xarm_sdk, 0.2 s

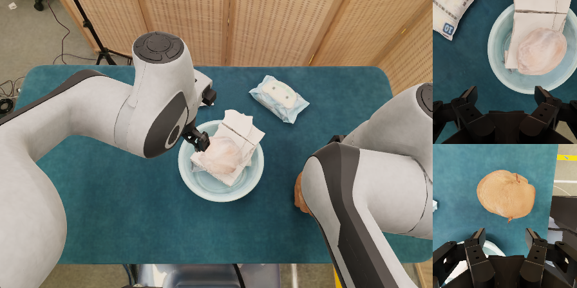R 388 -261 274, 0 -1 -100, -100 -7 0, 59. L 479 80 235, -1 0 -100, -52 -86 0, 85. Camera 229 -11 849, 36 1 -93, 6 -100 1
right.set_servo_cartesian([387.6, -261.1, 273.8, 179.9, -0.4, -86.1])
right.set_gripper_position(593)
left.set_servo_cartesian([479.1, 79.9, 235.2, 179.9, 0.3, -31.0])
left.set_gripper_position(848)

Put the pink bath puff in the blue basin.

right.set_gripper_position(592)
left.set_servo_cartesian([479.1, 81.3, 237.3, 179.7, 0.3, -31.2])
left.set_gripper_position(850)
